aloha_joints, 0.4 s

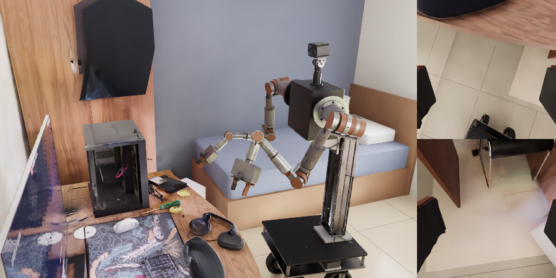R joints -102 78 112 -100 25 46 -10, 660 -452 -55, 74 2 -67, 1 -100 -2, 72. L joints -105 -110 116 -114 38 120 -46, 582 301 124, 37 20 -91, 48 -88 0, 72. Torso joints 569. Base. Camera 1028 1869 988, -17 -92 -34, -98 18 0
[-1.838, -1.916, 2.025, -1.992, 0.670, 2.099, -0.806, 1.00, -1.774, 1.362, 1.954, -1.750, 0.443, 0.806, -0.171, 1.00, 0.569, 0.000, 0.000, 0.000]

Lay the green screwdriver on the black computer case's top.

[-1.837, -1.916, 2.025, -1.992, 0.671, 2.098, -0.806, 0.99, -1.774, 1.362, 1.954, -1.750, 0.443, 0.806, -0.171, 1.00, 0.569, 0.019, 0.003, -0.020]
